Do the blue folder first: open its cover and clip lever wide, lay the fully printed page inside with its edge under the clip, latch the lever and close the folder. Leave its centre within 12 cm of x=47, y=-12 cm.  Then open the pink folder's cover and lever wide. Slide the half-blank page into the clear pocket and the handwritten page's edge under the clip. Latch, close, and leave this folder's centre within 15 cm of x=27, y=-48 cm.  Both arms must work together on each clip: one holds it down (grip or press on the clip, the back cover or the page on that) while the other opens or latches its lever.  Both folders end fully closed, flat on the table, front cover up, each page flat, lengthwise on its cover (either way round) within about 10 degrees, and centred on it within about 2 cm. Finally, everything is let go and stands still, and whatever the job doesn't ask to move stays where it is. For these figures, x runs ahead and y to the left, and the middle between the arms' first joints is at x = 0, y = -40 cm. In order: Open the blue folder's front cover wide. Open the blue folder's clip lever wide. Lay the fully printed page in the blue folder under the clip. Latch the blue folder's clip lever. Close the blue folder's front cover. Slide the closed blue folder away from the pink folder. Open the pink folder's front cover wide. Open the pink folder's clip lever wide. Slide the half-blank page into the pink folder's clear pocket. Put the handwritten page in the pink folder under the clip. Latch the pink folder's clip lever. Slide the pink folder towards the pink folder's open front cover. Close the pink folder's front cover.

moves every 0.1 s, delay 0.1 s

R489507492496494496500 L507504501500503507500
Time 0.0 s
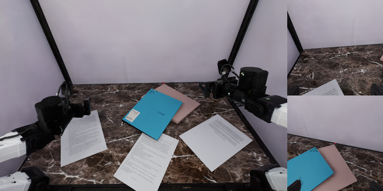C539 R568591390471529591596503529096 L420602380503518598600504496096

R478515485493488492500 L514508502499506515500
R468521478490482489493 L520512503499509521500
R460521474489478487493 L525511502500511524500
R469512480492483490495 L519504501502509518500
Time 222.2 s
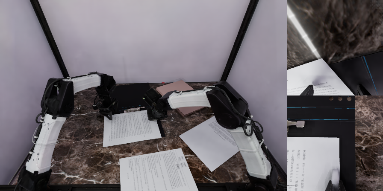C539 R509658399492587549599501515008 L447657401521597485530509595059

R518493503499500497492 L496532470485501506500
R517493502499500497492 L496532470485501506500
R517493502499500497492 L496532470485502506500
R517493502499500497492 L496532470485502506500
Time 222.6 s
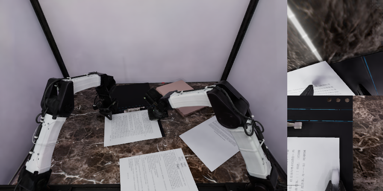C539 R510658400491587549599501515008 L447657401521597485530509595059

R517493502499500497492 L496532470485502506500
R517493502498500497492 L496532470485501506500
R517493502498500497492 L496532470485502506500
R516490502498500496492 L496533470485502506500
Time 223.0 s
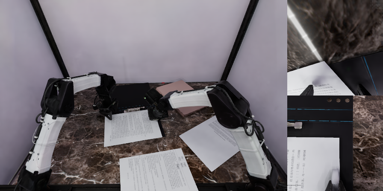C539 R510658400491587549599501516008 L447657401521597485530509595059

R515487502498501496492 L496532470485502506500
R514484502498501497492 L496533470485501506500
R512480502499501497492 L496532470485501506500
R511482503 L496532470485502506500
R511484503 L496533470485502506500
R511485504 L496533470485502506500
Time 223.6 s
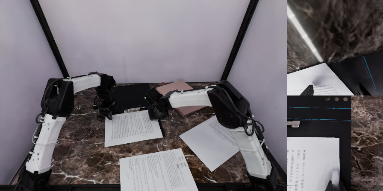C539 R511658399492587548599500516008 L447657401521597485530509595059

R511486504 L496532470485502506500
R511488504 L496532470485502506500
R512489503500502498492 L496532470485501506500
R513490503 L496533470485501506500
R513489503 L496532470485502506500
R513489503 L496532470485502506500
R513490503 L496532470485502506500
R513489503 L496532470485501506500
R512489503 L496532470485501506500
R510489503 L496532470485502506500
R506490502 L496532470485502506500
R501491501 L496533470485502506500
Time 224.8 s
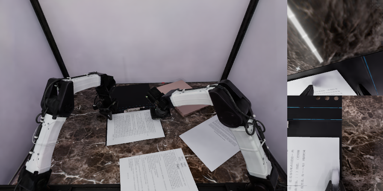C539 R514658400495588546599498514008 L447657401521597485530509595059

R498491501 L495532470485502506500
R497491502 L495532471485502507500
R497492503 L495533471485502507500
R496493503 L494532471485502507500
